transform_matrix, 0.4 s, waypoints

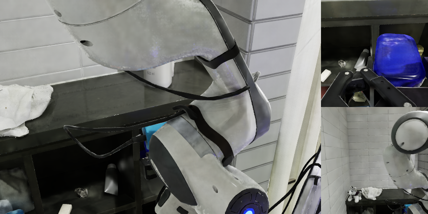R 382 -118 -47, 70 -59 -40, -65 -76 -1, 72. Camera 71 422 441, 44 -74 -51, -86 -51 0
matrix: 0.297 -0.648 0.701 0.382 -0.263 -0.762 -0.592 -0.118 0.918 -0.008 -0.397 -0.047; gripper: 0.072

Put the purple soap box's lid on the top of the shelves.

matrix: 0.262 -0.608 0.750 0.450 -0.202 -0.794 -0.573 -0.077 0.944 -0.001 -0.331 0.046; gripper: 0.032
